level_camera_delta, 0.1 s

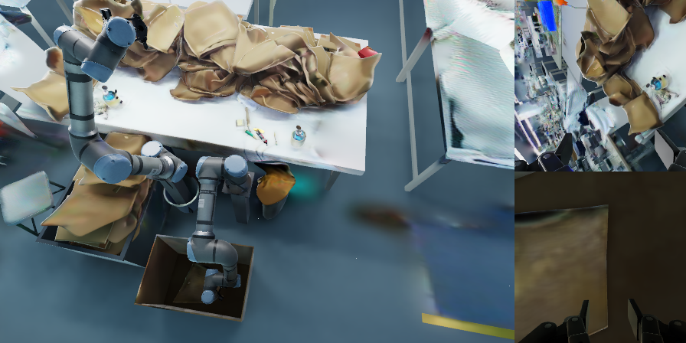R -274 2048 86, 1 99 11, 90 4 -44, 45. L -537 667 907, -51 52 68, 14 84 -53, 88. Camera 2162, 1 89 45, 100 -1 0

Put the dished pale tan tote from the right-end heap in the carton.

R496400492499500500501 L500500500
